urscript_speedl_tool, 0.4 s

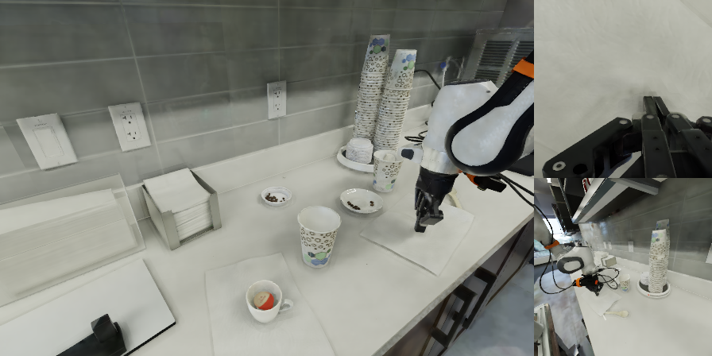R 369 432 508, 0 100 0, -24 0 -97, 5. Camera 447, -2 48 88, 100 3 0

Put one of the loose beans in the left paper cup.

speedl(in_tool([-0.098, 0.058, -0.149, 0.00, 0.00, 0.01]), a=5)
rq_move(254)
